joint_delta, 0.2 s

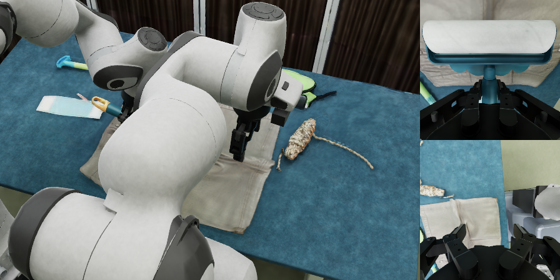R joints -1 -40 1 -155 1 112 45, 320 -250 303, -5 1 -100, -100 2 5, 85. L joints -37 10 15 -141 24 141 0, 434 127 96, 0 33 -95, -100 -4 -2, 25. Camera -307 -431 1131, 57 24 -78, 39 -92 0

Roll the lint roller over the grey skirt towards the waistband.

L477469468467456503472475
